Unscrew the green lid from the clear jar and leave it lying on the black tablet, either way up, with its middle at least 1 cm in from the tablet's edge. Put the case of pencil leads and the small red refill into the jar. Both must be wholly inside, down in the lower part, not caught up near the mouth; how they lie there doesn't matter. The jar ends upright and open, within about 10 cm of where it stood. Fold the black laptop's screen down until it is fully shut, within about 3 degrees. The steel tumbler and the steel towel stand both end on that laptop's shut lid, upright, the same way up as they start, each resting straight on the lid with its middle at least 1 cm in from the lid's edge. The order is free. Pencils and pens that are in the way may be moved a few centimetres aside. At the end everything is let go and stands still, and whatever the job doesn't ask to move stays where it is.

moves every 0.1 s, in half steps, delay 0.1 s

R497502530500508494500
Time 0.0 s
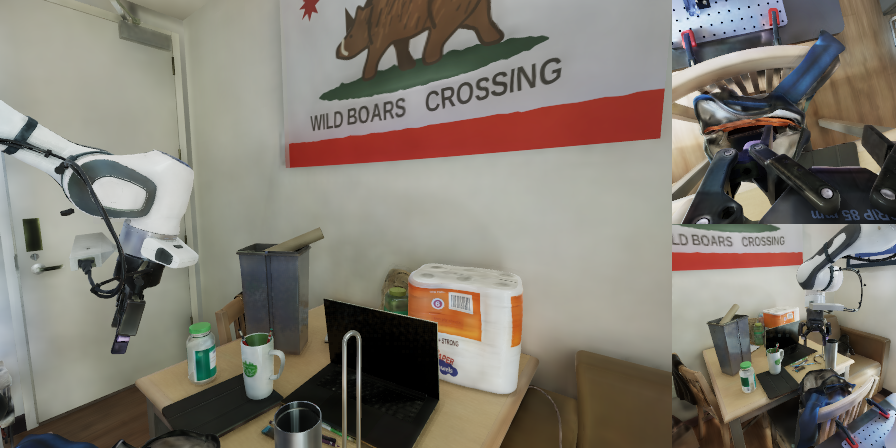C506 R400569391465594494447486583088e350461311

R497502560499514489500
R494504588499520483500
R494504575498516487500
R494504584498518487500
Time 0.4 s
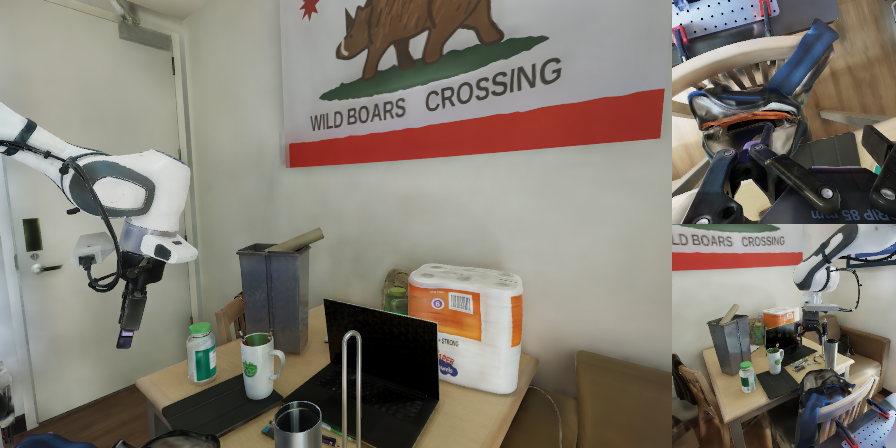C506 R399569398470595496450488586088e350462312

R497504587496522484500
R499504600497526482500
R500504577496518486500
R502506578496518484500
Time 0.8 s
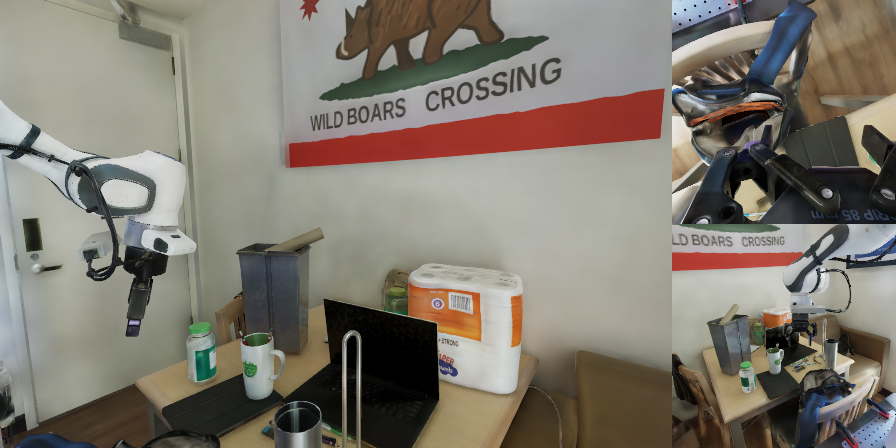C506 R397569409476597498459492591088e352462317

R506506583495520482500
R505506595496524480500
R502506576496518484500
R500506582496518484500
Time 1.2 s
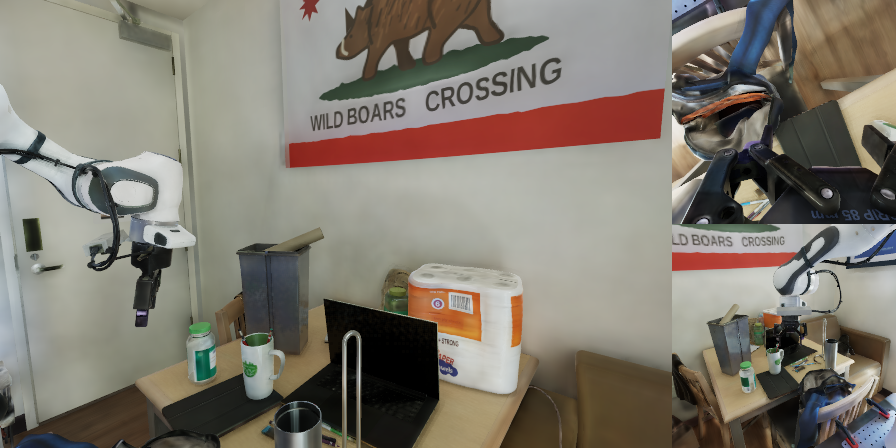C506 R397570420483599499467496594088e355463322

R505508587495520482500
R503506599496524480500
R503506580496518484500
R502510584496518484500
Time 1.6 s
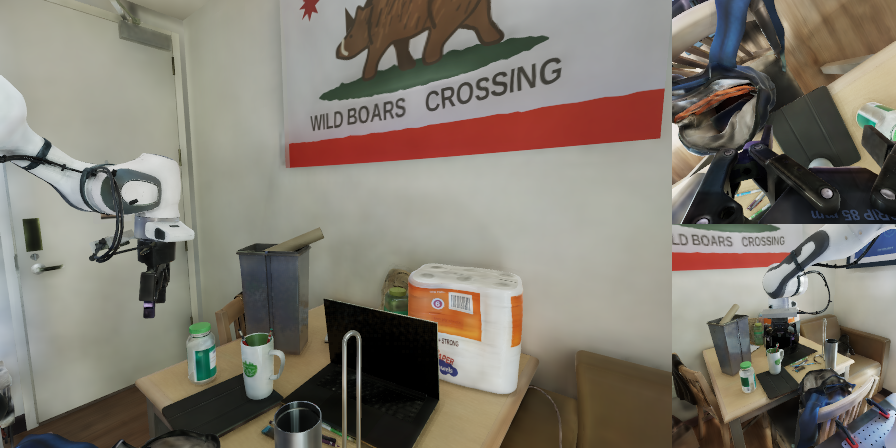C506 R396570431491600498476499597088e357464329

R504514589496520484500
R503516601498524480500
R500514582498518485500
R499520585498520485500
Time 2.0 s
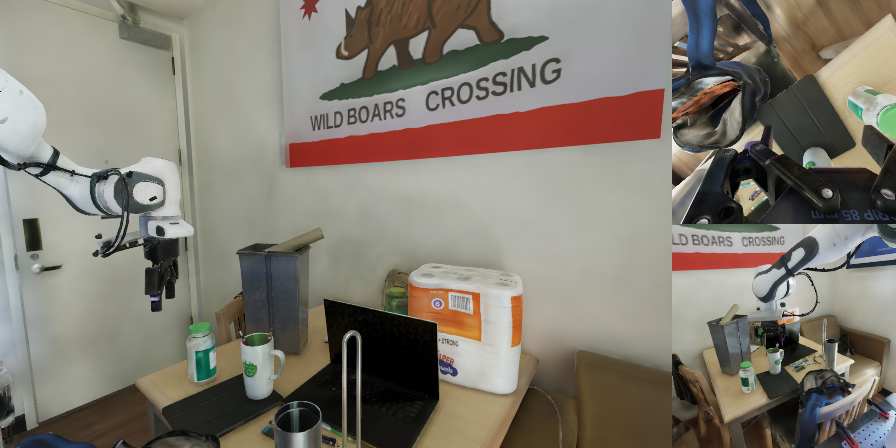C506 R395571442498600498486502599088e361467336

R503522589499522483500
R503526599499524481500
R501522580498518485500
R500528582500518485500
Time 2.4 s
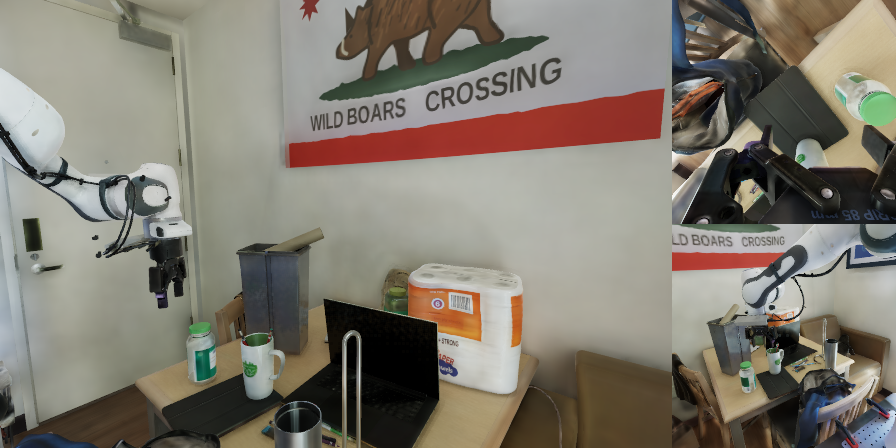C506 R395574453505600497496503600088e363471345

R502532584500518485500
R505534587501520484500
R505530573500516485500
R506532564500514487500
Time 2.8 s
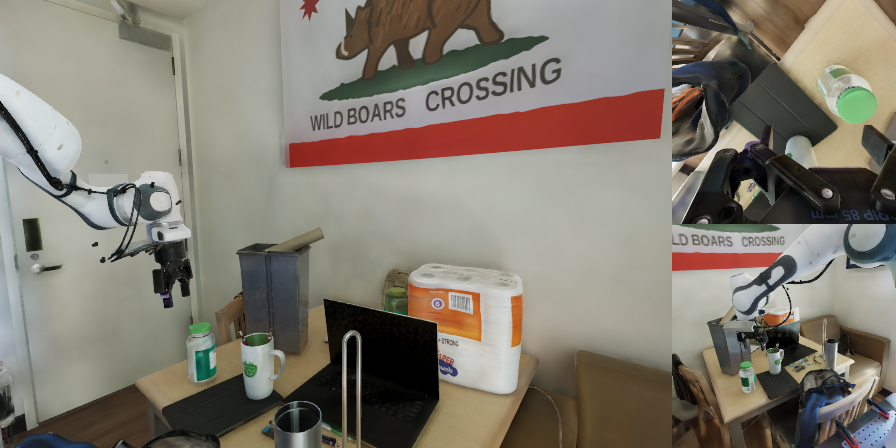C506 R394578464511599498504502600088e365477353

R506528556499514489500
R508524550499512489500
R508522542499512489500
R508518536497510489500
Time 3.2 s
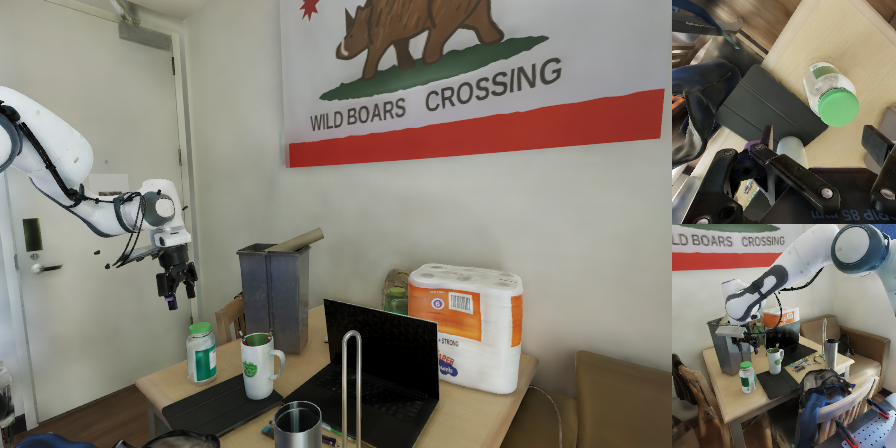C506 R393582472515599499510500600088e365482360

R506516527497508491500
R506512523497508491500
R507510519496508493500
R507510517496506493500
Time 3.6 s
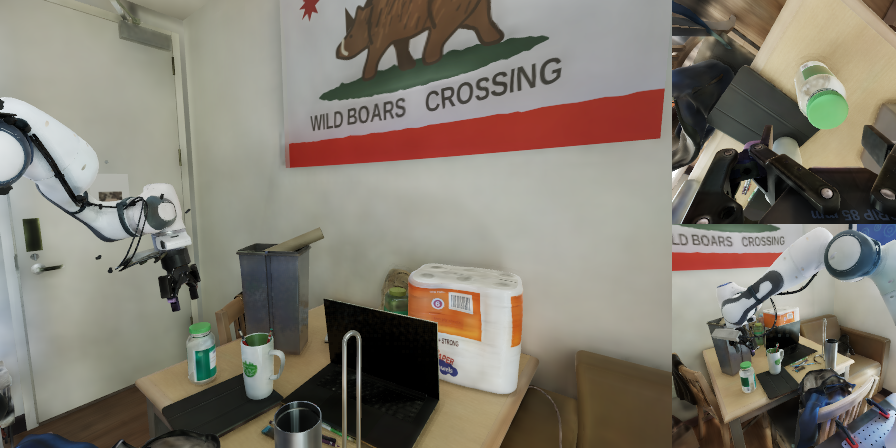C506 R393584476517599499513499599088e365485364

R507510517496506493500
R507508512496506493500
R507506506496504493500
R506504502495504494500
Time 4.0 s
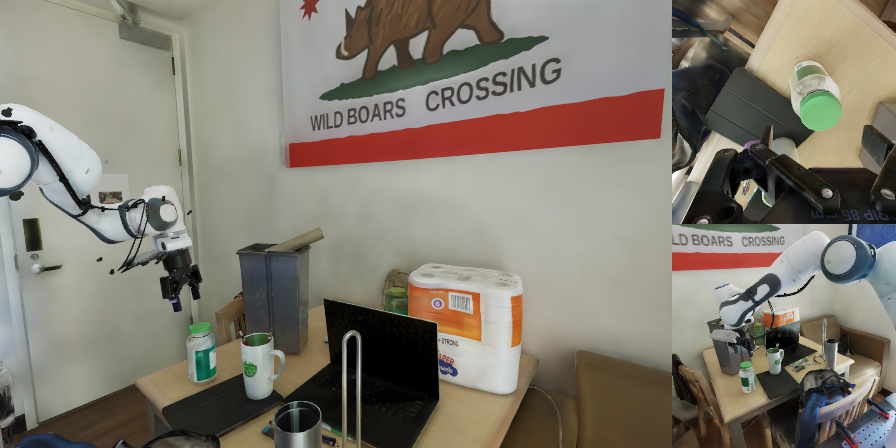C506 R393585478518598499515498599088e365487365

R507502498495502494500
R507500498495502494500
R507500498495502494500
R502502499495502496500
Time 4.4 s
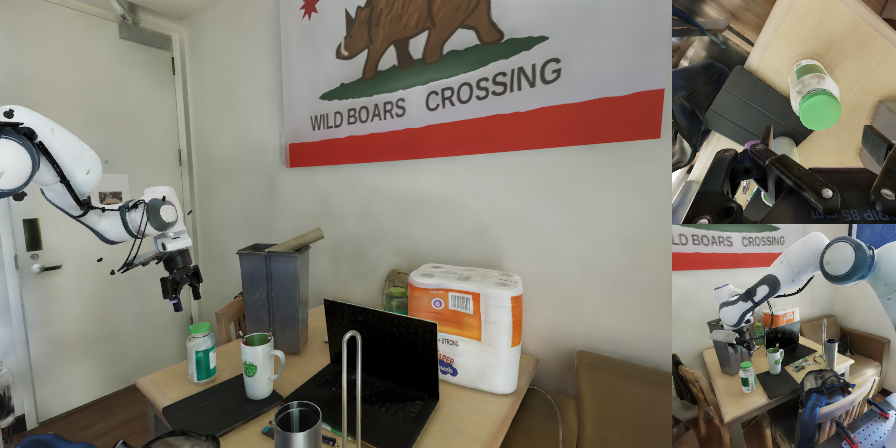C506 R394586479519598499515498599088e365488366

hold
hold
hold
hold
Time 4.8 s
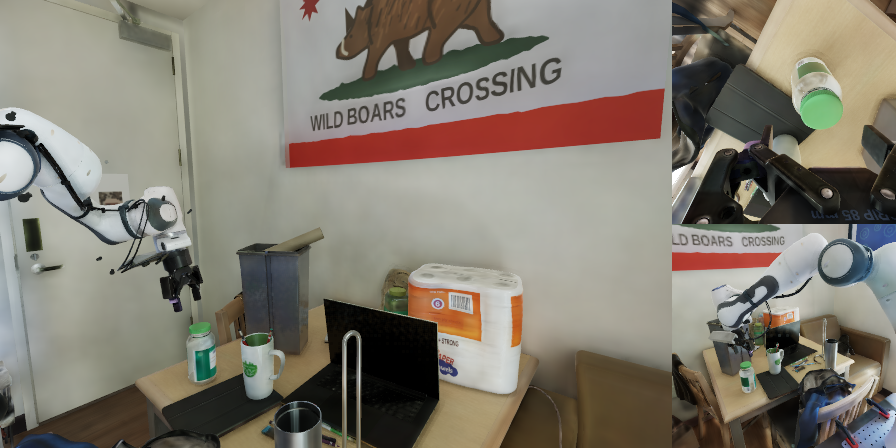C506 R394586479520598497516500599088e364488367

hold
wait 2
R509524505503500511489
R517544512504500522489
R517546513505500525492
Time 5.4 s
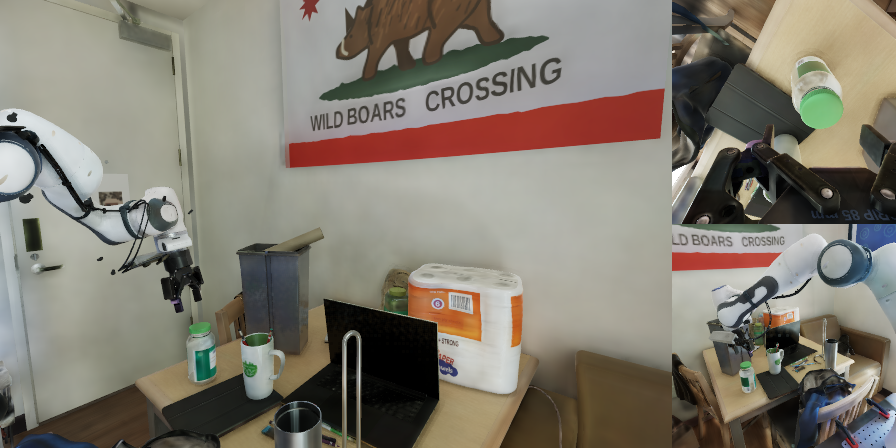C506 R394587478520598496517501599081e365489368

R516552522506498529500
R512550529510496530500
R505544533510496528500
R501538532511496526500
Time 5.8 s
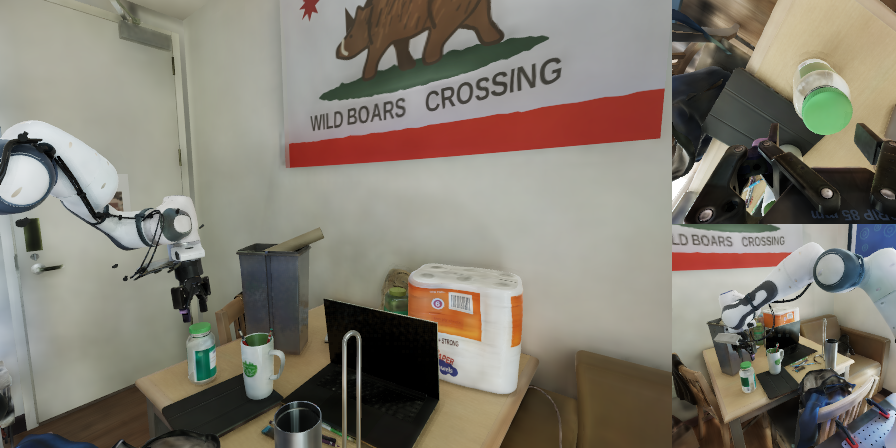C506 R398594478510599495518503598077e369493370

R498526529510496522500
R492522525510496516500
R491518522509498511500
R488518519509498511500
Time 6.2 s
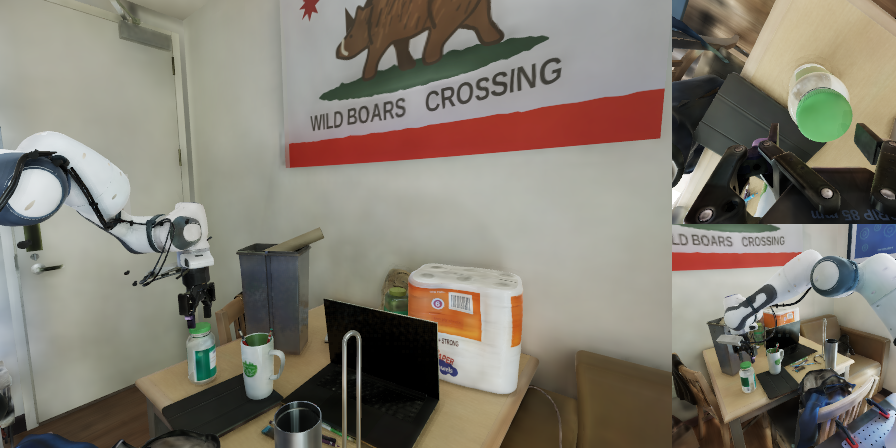C506 R400599480504600496517503598077e372497371

R488514517509498511500
R491514516510498509500
R491514516510498509500
R492514514508498509500
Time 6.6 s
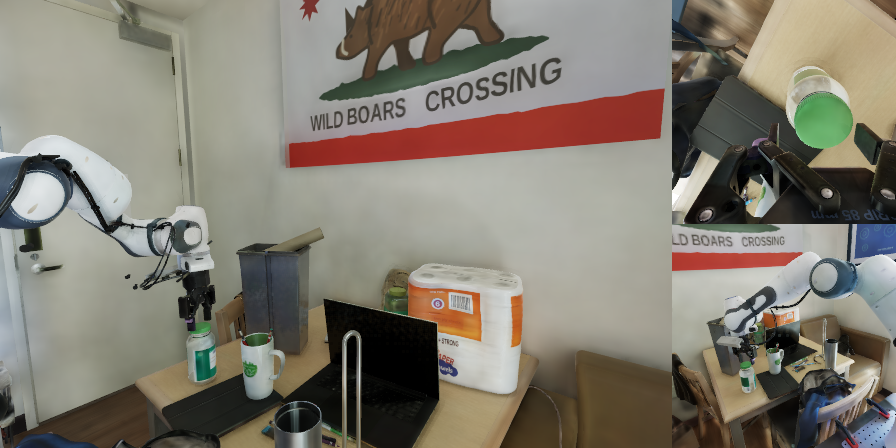C506 R399601481504600496517503598077e372498372

R492514512508498509500
R492510512508498509500
R492506512508498509500
R494502513508498509500
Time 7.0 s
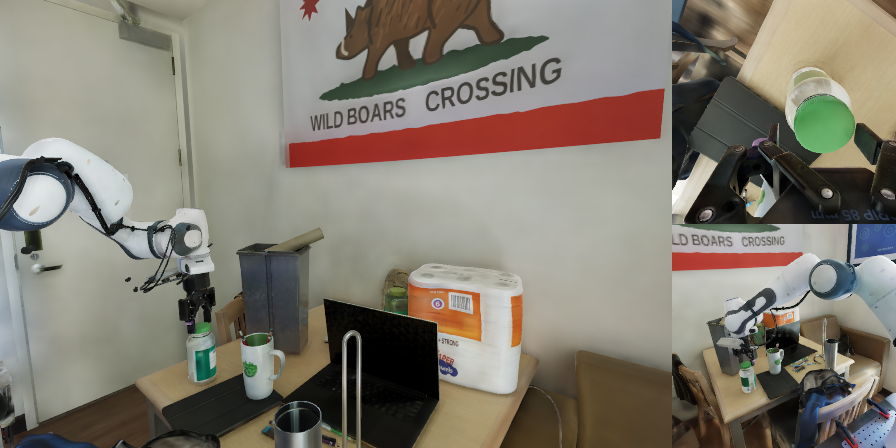C506 R399602481504600496517503598077e372498373

R494502513508498509500
R494502513508498509500
R495502511508498507500
R496502505505498506500
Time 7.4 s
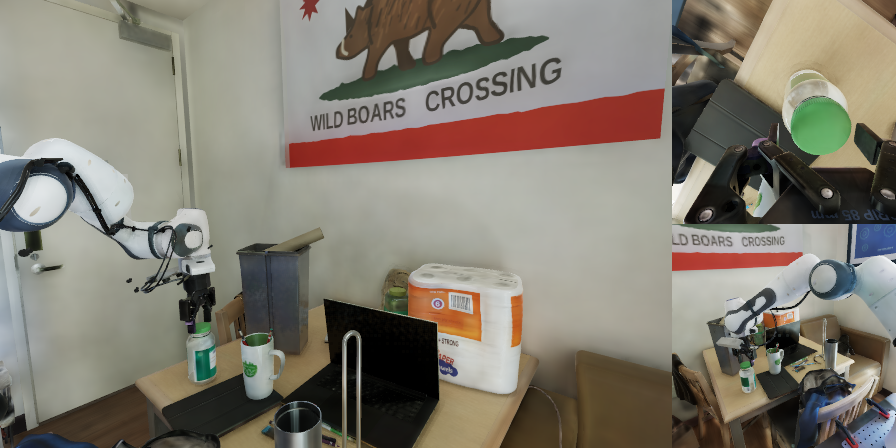C506 R399602482502600498517501599077e373499372

R496502501
R495502496
R497500497
R497500497
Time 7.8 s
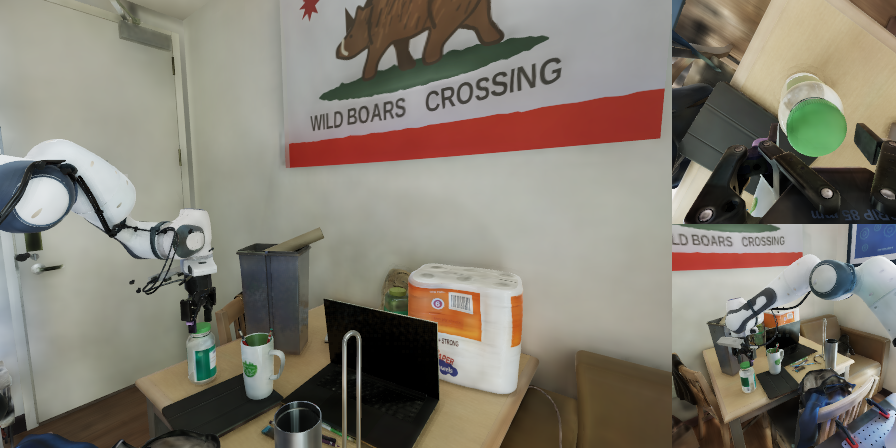C506 R399603483500600500516500599077e374499372

R499500496
R499500496
hold
hold
hold
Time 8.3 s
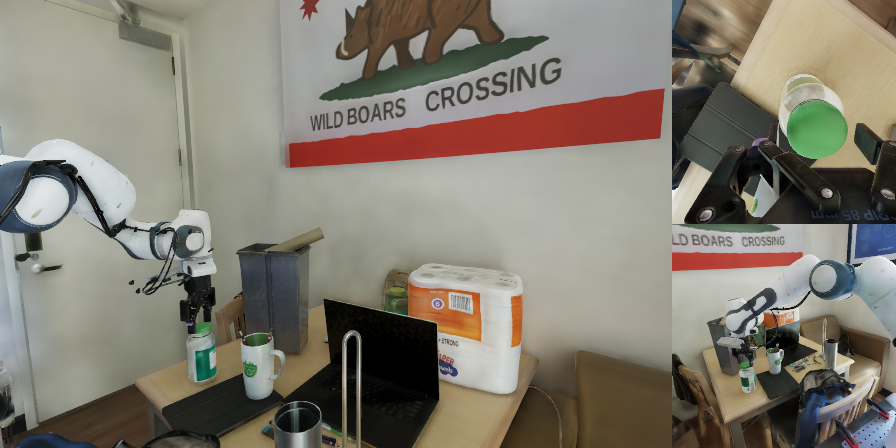C506 R398603483499600500516500599077e374499372

hold
R501496498
hold
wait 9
R502502501501500498460
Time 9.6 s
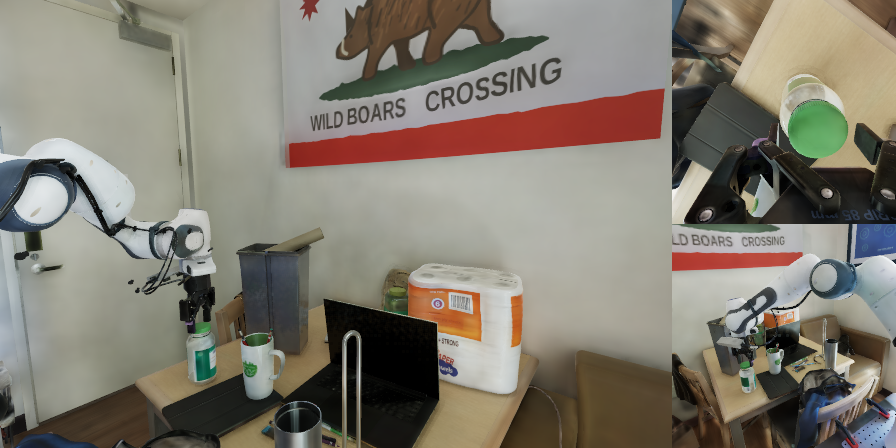C506 R398603482500600500516500599077e373498372

R502500501501500498460
R502500501501500498460
R502500501501500498460
R502500501500500500460
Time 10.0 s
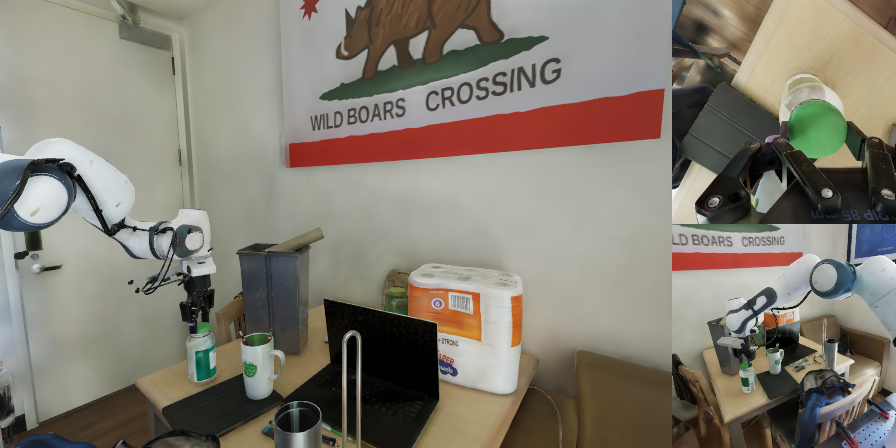C506 R398603482500600500516500599058e373498372

R500500500500500500460
R500500500500500500460
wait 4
R500510500
R500520500
R500520500
R500520500
R500520500500460500490
R500520500500420500490
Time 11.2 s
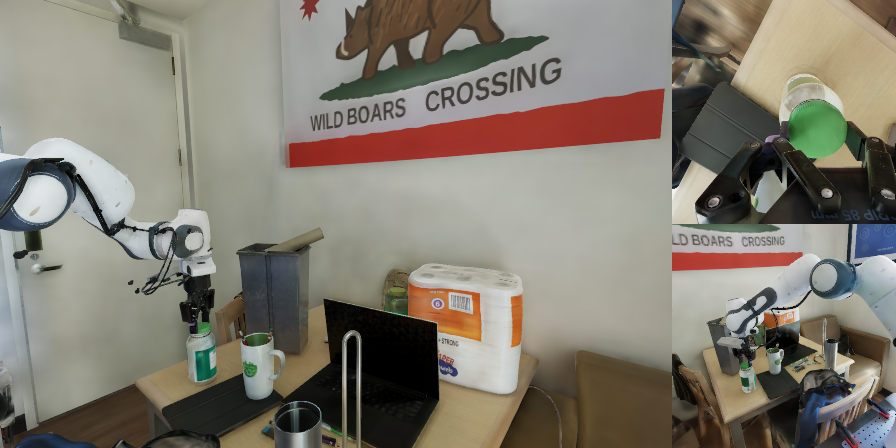C506 R398603482500600500514500599058e373498372

R500520500500388500490
R502520499500374500490
R504520499500368500490
R504520499499366502490
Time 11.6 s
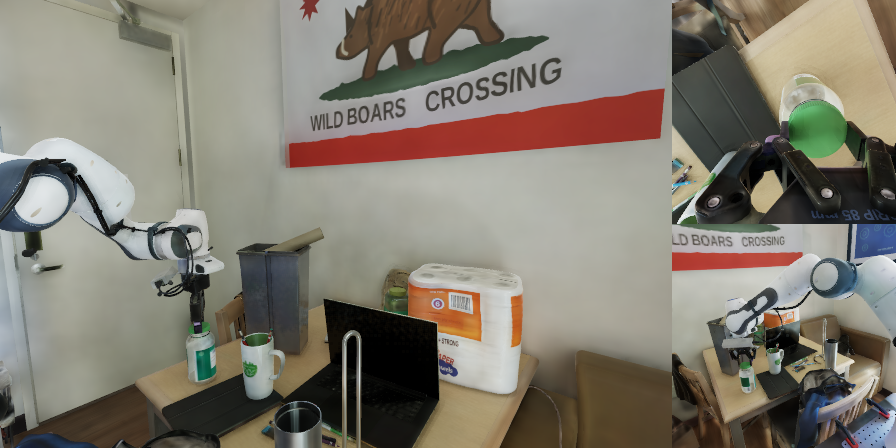C506 R398603482501600500463500593058e374498372

R504520499499364502490
R504520501499362502490
R504520501499362502490
R506520502499364502490
